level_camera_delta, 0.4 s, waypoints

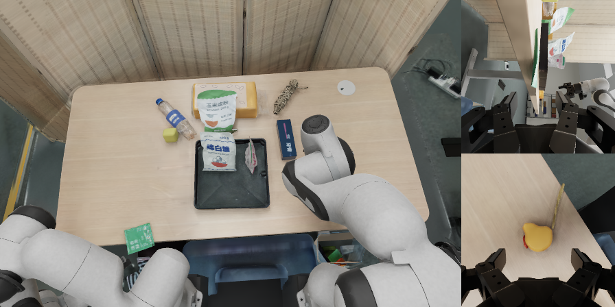R 302 1036 327, 30 94 -15, -45 0 -89, 85. L -389 1185 74, 77 5 64, 1 -100 6, 50. Camera 1194, -1 93 38, 100 1 0

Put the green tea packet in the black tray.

R500500500500500500501 L490500506503496504499
